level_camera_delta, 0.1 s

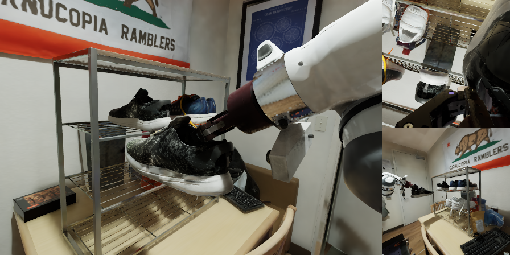R 22 79 394, -55 49 68, -65 26 -72, 10. Camera 541, 1 16 99, 100 -6 0

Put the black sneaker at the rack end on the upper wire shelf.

R510455494504501498490
